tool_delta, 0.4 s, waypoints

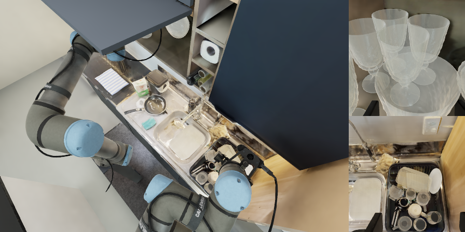R 229 661 136, 35 86 36, 70 1 -71, 88. L -165 509 852, 27 46 85, 95 0 -30, 88. Camera 1300, 0 88 47, 100 0 0

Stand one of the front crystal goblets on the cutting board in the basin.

L504499507500501499496
